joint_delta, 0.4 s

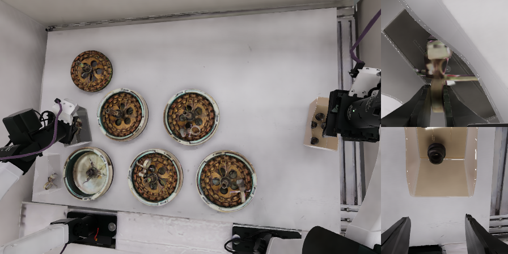R joints -25 117 106 -77 -1 -16, 327 -455 127, 2 0 -100, -15 -99 -1, 45. L joints 8 92 53 -21 1 36, 349 368 44, 49 5 -87, -39 -88 -27, 10. Camera 292 -197 698, 9 19 -98, 2 -98 -19

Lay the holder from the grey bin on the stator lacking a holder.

R500500500500500500501 L500508505493498501490
